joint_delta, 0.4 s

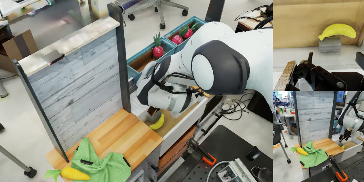R joints -20 65 2 -97 34 174 -54, 609 -230 -2, 24 1 -97, -2 100 1, 85. Camera 182 290 910, 48 -43 -76, -67 -74 0

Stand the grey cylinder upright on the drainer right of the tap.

R494513503514490500484499
